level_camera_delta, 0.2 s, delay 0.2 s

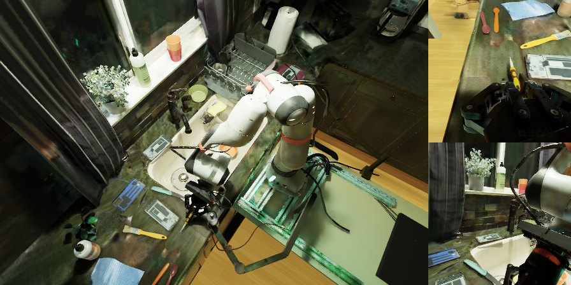R -111 1141 294, -45 61 -65, -83 -1 56, 19. Camera 1182, 0 85 52, 100 0 0

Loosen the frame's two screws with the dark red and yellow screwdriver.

R465459506507460498481
